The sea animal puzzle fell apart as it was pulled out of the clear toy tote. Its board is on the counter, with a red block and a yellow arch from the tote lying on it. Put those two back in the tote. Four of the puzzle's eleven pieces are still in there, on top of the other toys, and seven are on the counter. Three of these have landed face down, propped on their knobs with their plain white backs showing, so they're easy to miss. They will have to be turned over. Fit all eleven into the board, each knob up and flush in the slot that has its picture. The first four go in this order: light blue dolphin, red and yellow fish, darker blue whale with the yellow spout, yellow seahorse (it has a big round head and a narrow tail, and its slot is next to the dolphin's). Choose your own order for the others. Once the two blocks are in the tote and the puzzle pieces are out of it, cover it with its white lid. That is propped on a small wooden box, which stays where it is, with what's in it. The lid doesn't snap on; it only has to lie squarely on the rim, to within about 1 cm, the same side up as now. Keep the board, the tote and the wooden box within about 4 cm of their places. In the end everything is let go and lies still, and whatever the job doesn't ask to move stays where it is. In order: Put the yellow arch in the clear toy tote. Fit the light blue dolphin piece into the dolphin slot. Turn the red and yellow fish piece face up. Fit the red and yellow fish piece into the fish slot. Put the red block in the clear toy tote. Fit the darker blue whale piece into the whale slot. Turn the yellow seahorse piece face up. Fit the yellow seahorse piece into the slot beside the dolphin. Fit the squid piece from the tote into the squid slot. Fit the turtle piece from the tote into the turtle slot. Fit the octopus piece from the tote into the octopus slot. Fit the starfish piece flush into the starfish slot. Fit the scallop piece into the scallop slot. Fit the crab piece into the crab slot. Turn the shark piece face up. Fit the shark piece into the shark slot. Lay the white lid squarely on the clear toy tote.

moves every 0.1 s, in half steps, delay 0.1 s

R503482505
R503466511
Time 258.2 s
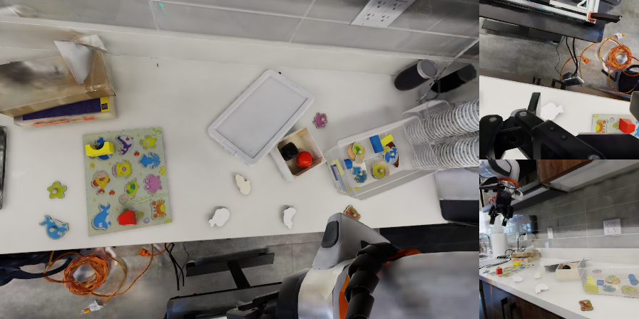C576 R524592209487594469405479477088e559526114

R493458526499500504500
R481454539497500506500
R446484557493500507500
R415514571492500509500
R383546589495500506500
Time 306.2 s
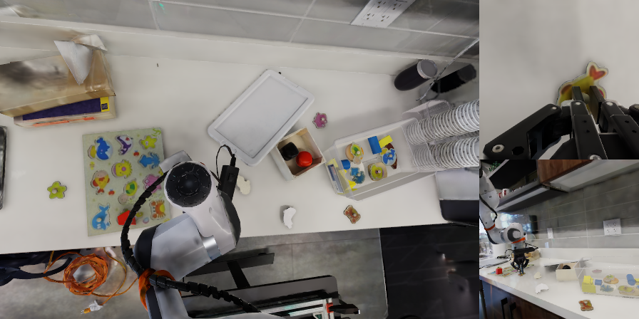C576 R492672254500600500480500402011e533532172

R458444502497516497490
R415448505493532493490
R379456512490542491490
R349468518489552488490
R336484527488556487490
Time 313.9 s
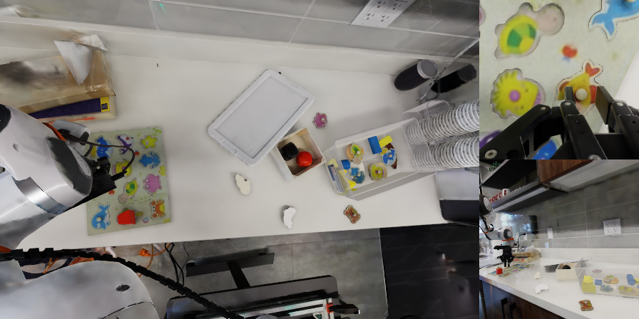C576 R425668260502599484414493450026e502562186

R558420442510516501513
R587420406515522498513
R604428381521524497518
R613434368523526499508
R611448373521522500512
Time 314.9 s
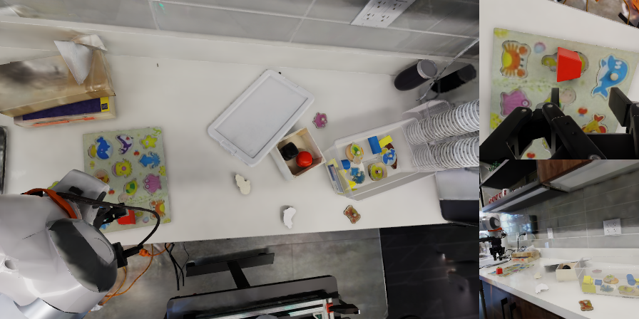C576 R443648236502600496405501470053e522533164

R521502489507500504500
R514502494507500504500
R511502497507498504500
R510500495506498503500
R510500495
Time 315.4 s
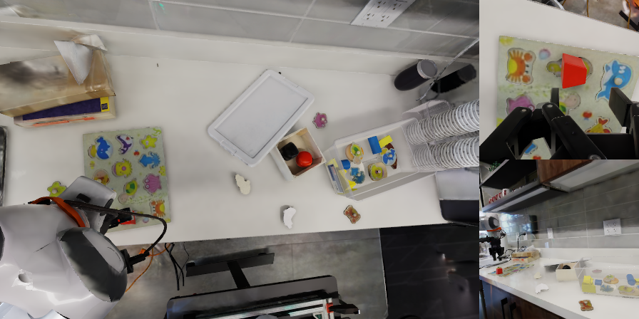C576 R446648235501600498404500471053e525531162

R507498495
R504498498
hold
hold
hold
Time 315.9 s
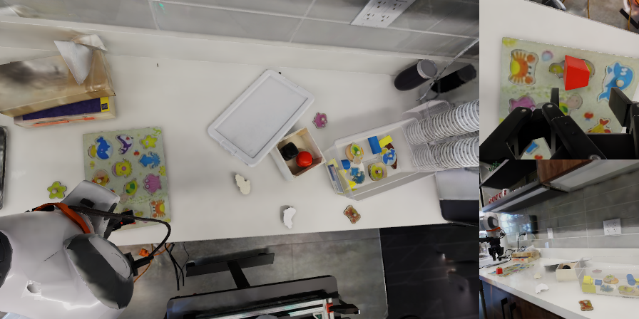C576 R447648234500600500404500470053e526530161

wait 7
R499518501500502500500
R499536501500504500500
R497564500500508500500
R499588499500510500500
R499588499500510500500
R497576497499508501500
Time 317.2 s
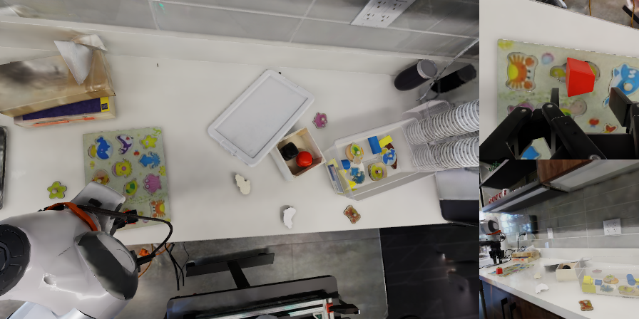C576 R447656234501600500404501473053e523532162

R496556496499506501500
R494538495
R493522493
R494510492
R492506491496502504500
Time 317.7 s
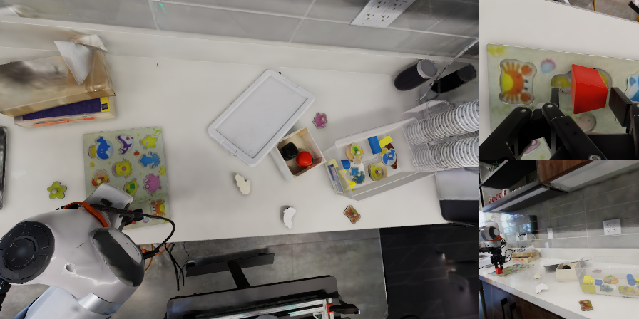C576 R448665235502600501403502475053e519535165

R494502492496502504500
R494502492496502504500
R494502492
R495504493497500503460
R498504496497500503460
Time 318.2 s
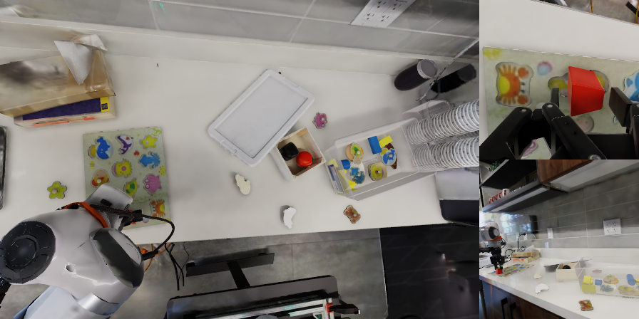C576 R447665234501600500403501476051e519535165

R501504499499500501460
R504502501499498501461
R504502501500498500469
R503502500500498500469
R503502500500500500469
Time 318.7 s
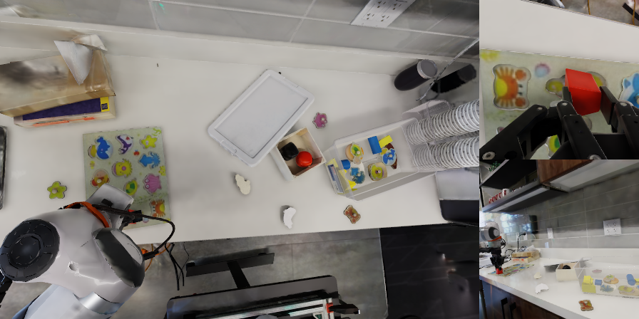C576 R446665234500600500403500476031e519535165

hold
R503484500
R503466500
R533444508500498500490
R563424514
R616420523500494497490
R660424528498492496490
R687434528498492496490
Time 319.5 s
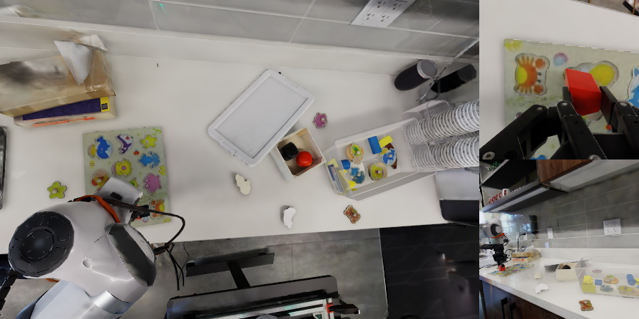C576 R454659238498600500403498475031e525532164

R698440524498492496490
R698444522498490496490
R694444518498490496490
R689444519498490496490
R687446519497490497490
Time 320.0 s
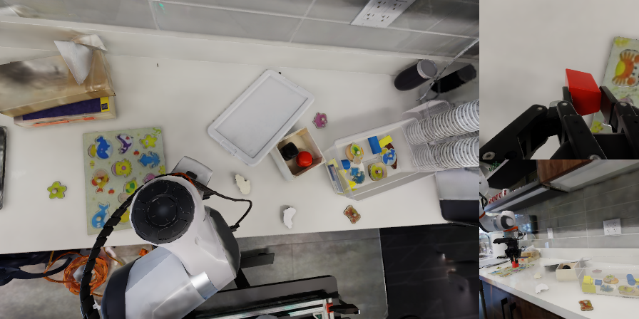C576 R489651247499600501404499471031e542525158

R685446521497488497490
R684448522497488497490
R683448524497490497490
R680448527497490497490
R681448528497490497490
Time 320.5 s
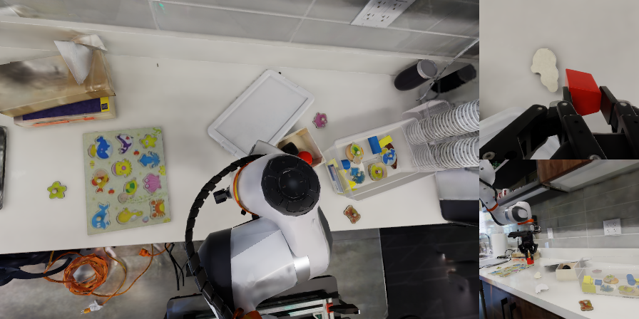C576 R524644255498600501406499465031e555523153

R680448533497490497490
R682446537498490496490
R681444541497490495490
R681446544497490495490
R681446547494490495490
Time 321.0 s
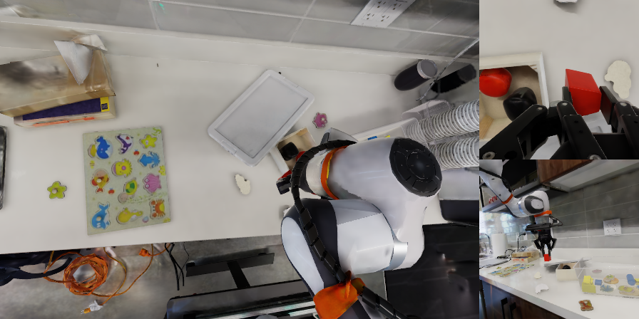C576 R558638261497600502408498460031e561523151

R680452548494490495490
R676458553493492496490
R669466554493492496490
R665472556491492495490
R657480555491492495490
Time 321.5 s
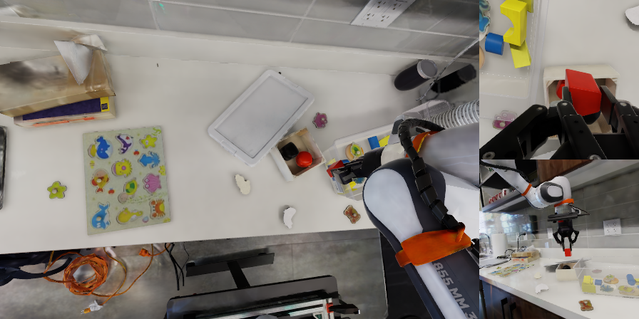C576 R591631267497600503411499455031e562525157

R655484555491492495490
R646494553491492495490
R642500552491492495490
R632512551491492495490
R623520548493492496490
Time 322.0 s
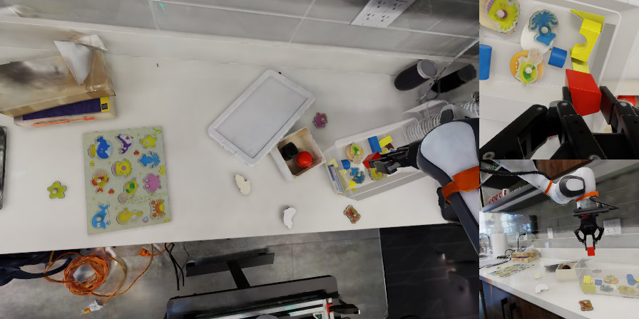C576 R619631274498600503413500451031e561531173

R606532547491494498490
R595542544493494499490
R576550541493494499490
R563556538493494499490
R546558533494496500490
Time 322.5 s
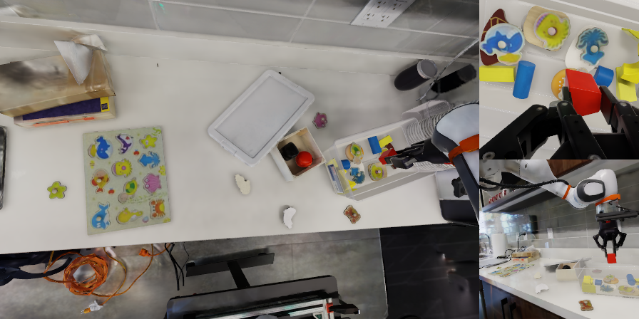C576 R639640278500600502414500449031e565540188

R533558529
R521556527
R516554527
R510552528
R509552526
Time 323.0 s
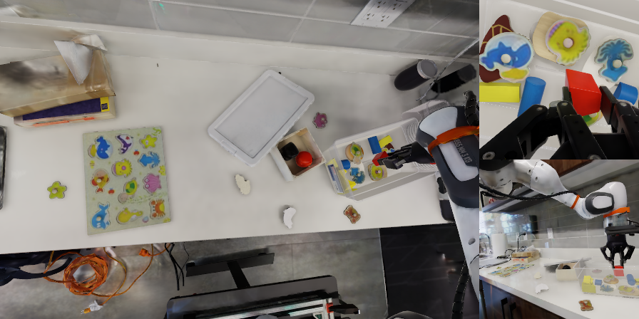C576 R644654279498600499415498448031e569548196

R506544524
R506538524
R504520522
R503504521
R501494520
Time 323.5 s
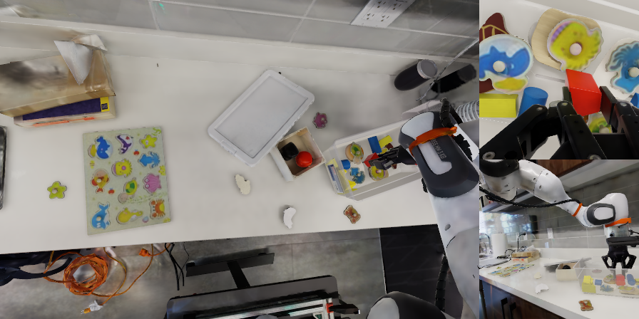C576 R645663280499600499415498448031e570552199

R501494520
R501494520
R501494520
R502494518501498499514
R504494514500498497512
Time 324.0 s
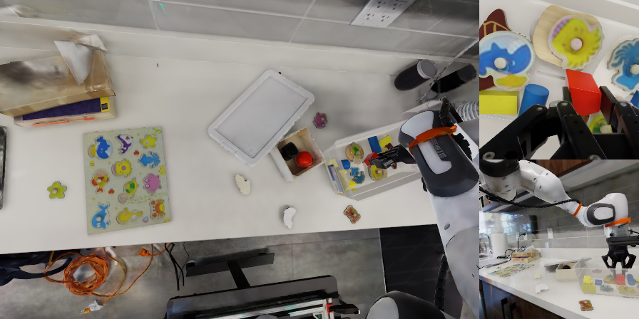C576 R644663281499600499415499448031e570552199

R503496508499500499512
R503496503499500499505
hold
R500498494
R498498493
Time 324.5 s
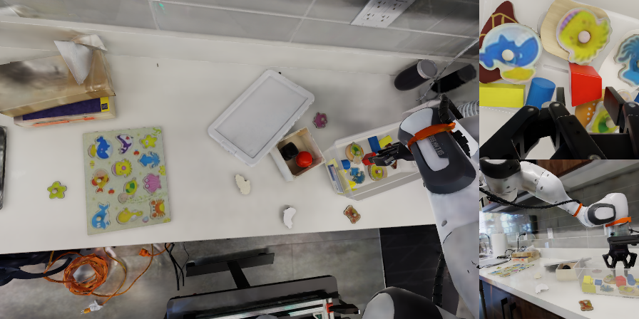C576 R645662283500600500415500447043e570553200

R498498493
R497498495
R497498495
R497498495
R497498495
R497498495
R498498496
R498498496
R500496497
R499496499
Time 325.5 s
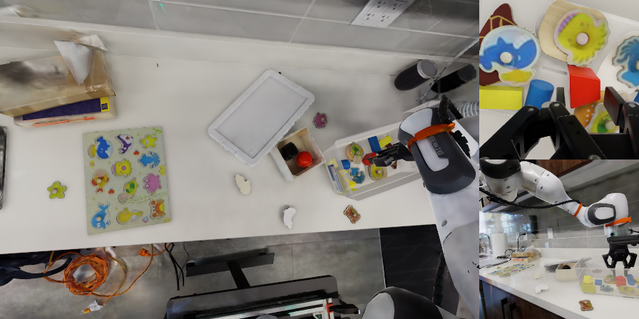C576 R645663283500600499415499447043e570553200

hold
hold
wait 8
R500486497
R500472497
R507462501500488500500
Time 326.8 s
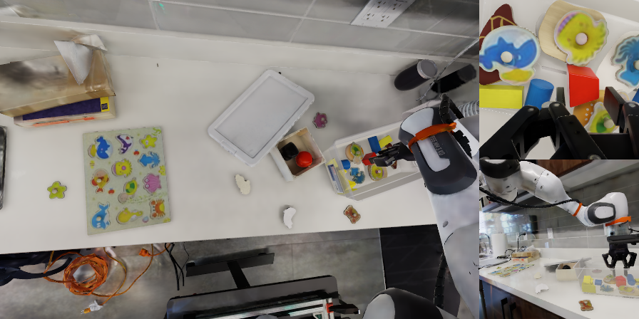C576 R645661282500600499415499447043e570553200

R514456505499478501500
R533462508496452499500
R550472513494430497500
R568486518493410496493
R576498523493398496493
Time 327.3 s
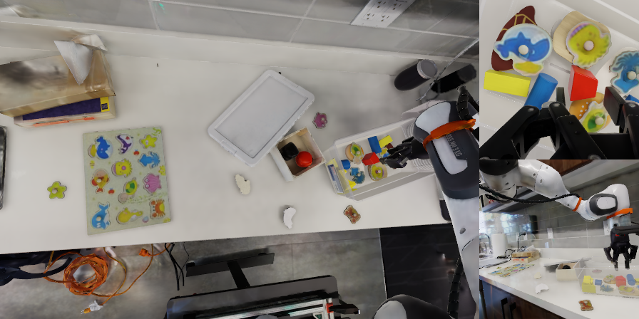C576 R648653282502600496429499429042e572552198

R579510525491398495493
R577518528493400493500
R565522529494414495500
R557520529497424495500
R544518529498442496500
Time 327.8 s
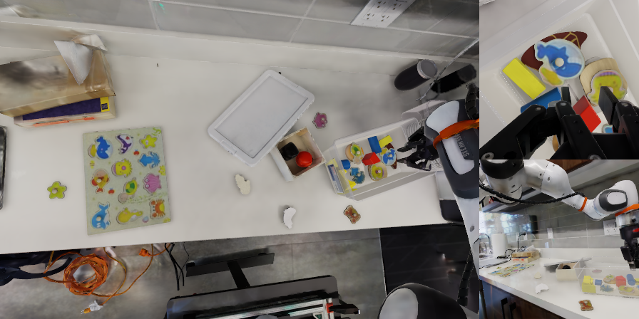C576 R660652283509599494480496402033e578556199

R535516526501456496500
R525516526503472497500
R520516526504482498500
R517516523506490500500
R517516523506492500500
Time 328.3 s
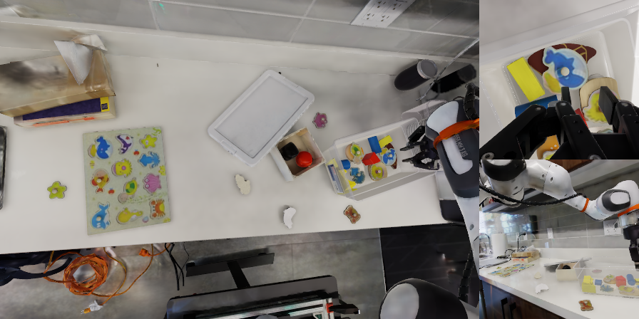C576 R664652283511599493500493400033e580558200

R515516522506494500500
R515516522506494500500
R512516519504494498500
R509512514
R505508510
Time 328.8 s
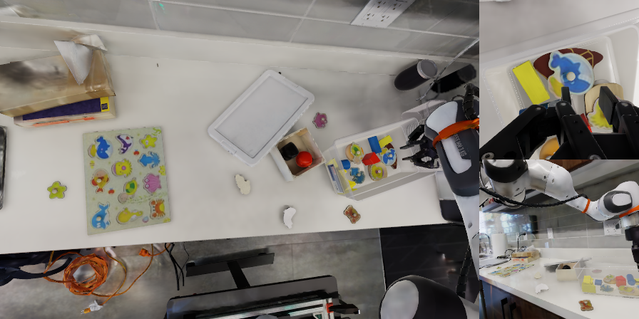C576 R665654285512599495502495400033e582559200

R500502506
R497498503
R497496500
R496496499
R496498499
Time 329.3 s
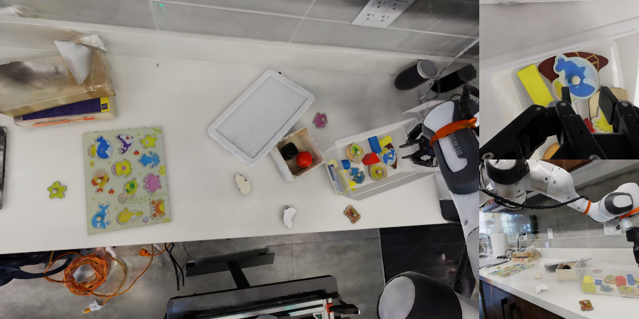C576 R666655286512599496503496400033e582561201

R497498497
R497498497
R497498497
R497498497
R497498497
R498512496
R501526496
R504552496
R507574495
R508578497
R507572498
R506554500
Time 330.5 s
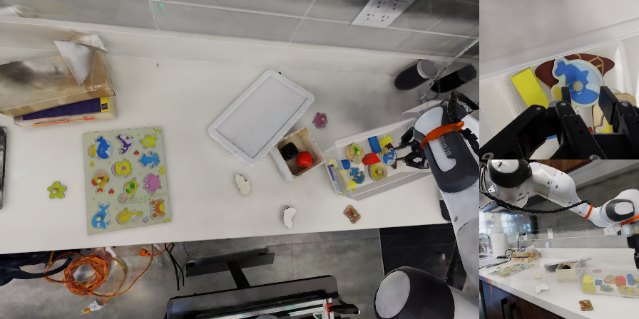C576 R666663286512599496503495400033e583563202

R504538501
R503522503
R501514501
R500510503
R500508503
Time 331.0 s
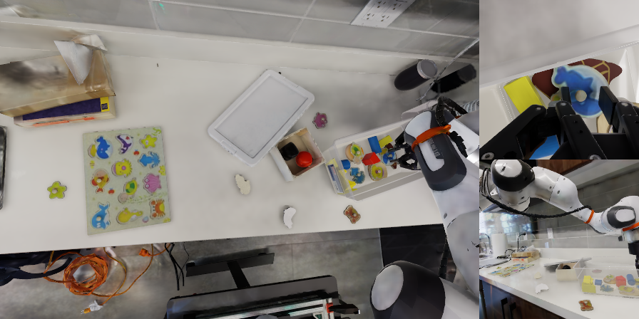C576 R667668286512599496503495400033e584566203

R500508503
R500508503
R501508501
R500508500
R501506499500500500467
R500502500500500500466
R499500499500500500470
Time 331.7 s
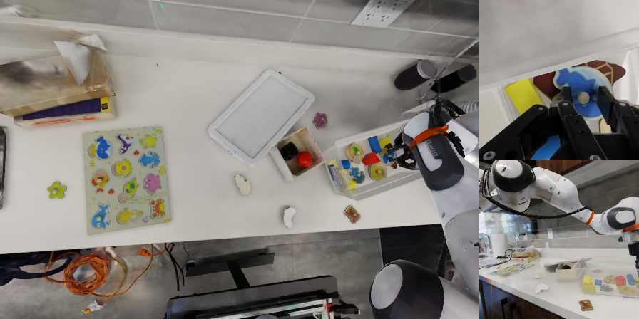C576 R667669286512599496503496400025e584566203

R499500499500500500481
R499498499500500500489
R499498499500500500489
R499498499500500500489
hold
R497480500
R494460500
R487412502
R482366502
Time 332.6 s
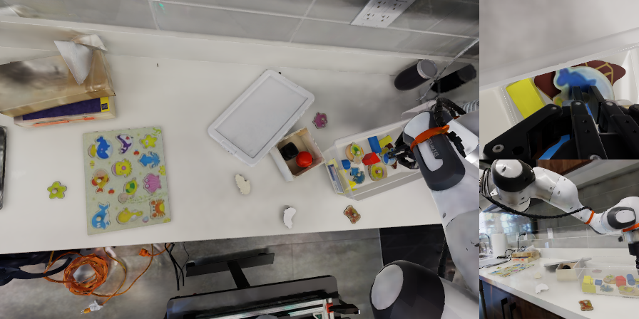C576 R667667286512599497503496400011e584565203

R472326499
R466302493
R437316489494498500490
R413340486493496499490
R370400483493492499490
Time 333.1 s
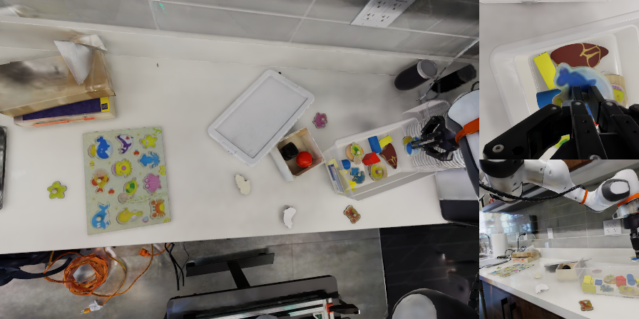C576 R662638290511599501506500400011e580554197

R336450477491488498490
R313494466491484498490
R305514465496482496490
R304522464500482497490
R308520462500482497490
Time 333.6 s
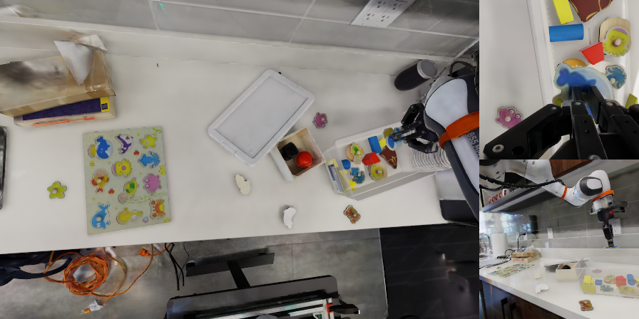C576 R632631291512599500518498402011e568541188

R312518461503480497490
R317514462503480497490
R320514465503480497490
R323514467504482496490
R326514470504482496490
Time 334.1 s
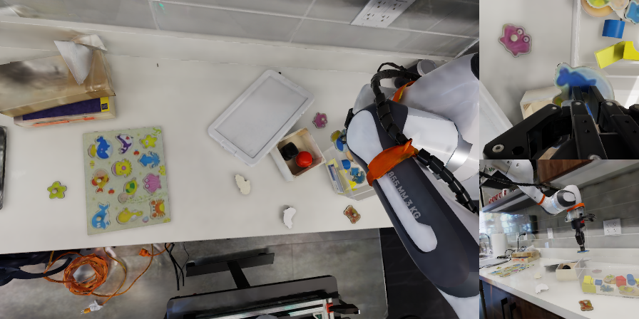C576 R594636289511599503534499406011e559533178

R327516474504482496490
R329516475504482496490
R330514480504482496490
R333514482505482494490
R335514486505482494490
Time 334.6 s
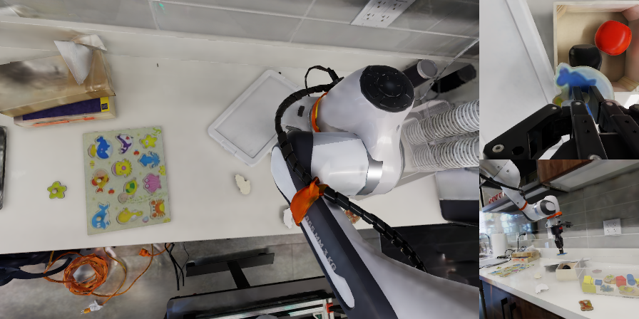C576 R558640287510599507548501412011e552530172

R335516489505482494490
R337516491504482496490
R335518495504482496490
R336522501504482496490
R335526508505482494490
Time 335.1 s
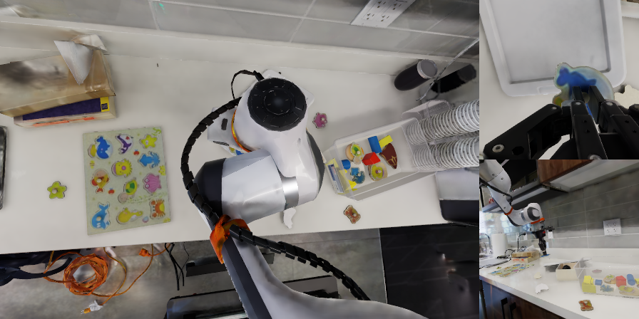C576 R522644283508599511561504421011e545530172

R331528515505482494490
R328528521505482494490
R327528525505482494490
R325528528505482494490
R323528530505482497490
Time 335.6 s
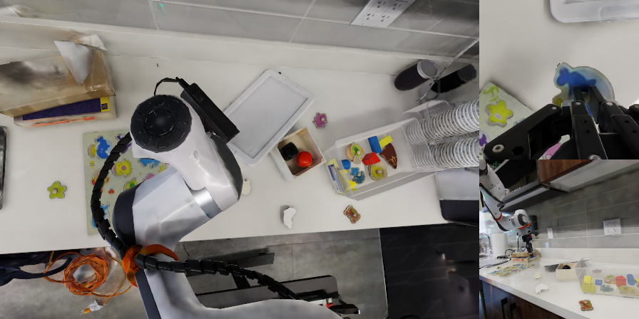C576 R488648280506599514572505431011e536534177

R322528528504482496490
R322530528504482496490
R322530528505484494490
R323532527504484493490
R329532526502484491490
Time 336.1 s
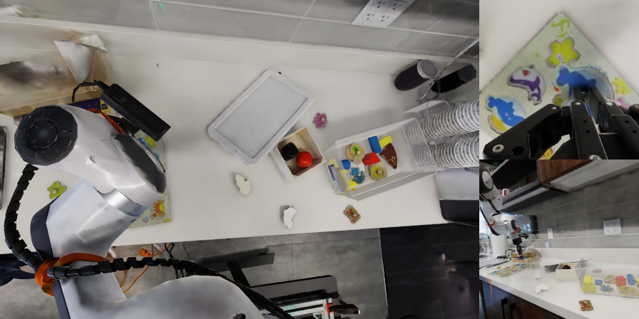C576 R453653280501598518582509444011e524544184

R333532528502486491490
R369548536502490491490
R402566541504494493490
R449568543502500491490
R481564542502502491490
